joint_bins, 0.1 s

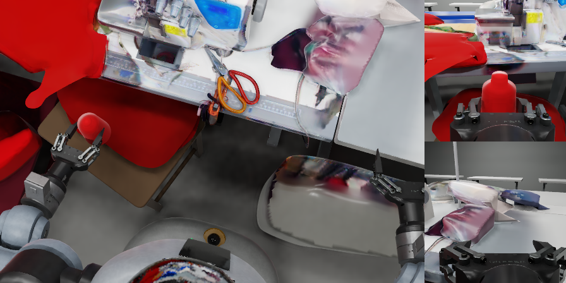R joints -92 75 59 116 18 -13 -33, 428 -342 117, 93 24 -26, 26 -97 1, 103. L joints 117 -66 -48 -114 -27 -4 10, 304 354 -7, 90 -9 -43, -10 -100 0, 59. Camera 129 -4 1173, 18 5 -98, 28 -96 0

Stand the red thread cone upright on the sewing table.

128 128 128 128 128 128 128 255 128 128 129 124 129 130 127 45
